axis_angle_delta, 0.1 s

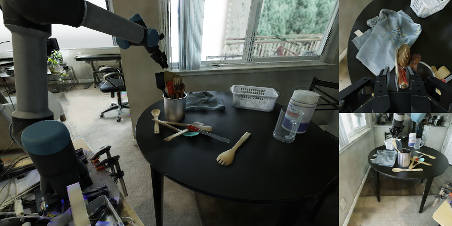R 663 210 316, 48 -21 -85, -11 -98 18, 30. Camera 10 -574 518, 58 67 -46, 75 -67 -3

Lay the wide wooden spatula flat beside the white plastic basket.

position: 0.0 0.2 -0.2; rotation: -0.54 0.36 0.76 0.3; gripper: 3.0
